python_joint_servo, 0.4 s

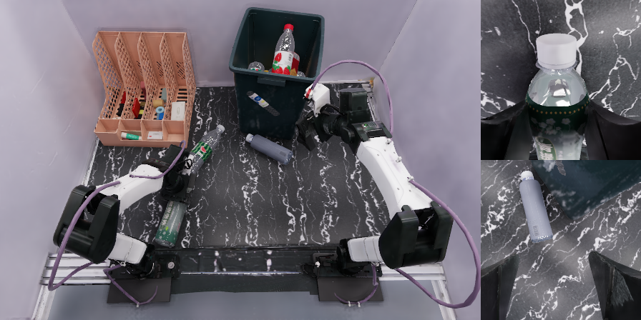R joints 8 77 67 -30 -26 -27, 360 -193 228, 62 52 -59, 69 -71 11, 82. L joints -22 82 40 -35 -2 -9, 213 221 27, 25 -5 -97, -21 -98 0, 50. Camera -178 13 947, 51 0 -86, 0 -100 0
right.servo_j([0.143, 1.345, 1.165, -0.527, -0.450, -0.463])
right.gripper.move(0.082)
left.servo_j([-0.387, 1.428, 0.705, -0.612, -0.037, -0.160])
left.gripper.move(0.050)

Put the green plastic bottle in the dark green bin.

right.servo_j([0.177, 1.616, 0.919, -0.171, -0.582, -0.549])
left.servo_j([-0.411, 1.305, 0.956, -0.859, -0.018, -0.181])
left.gripper.move(0.007)
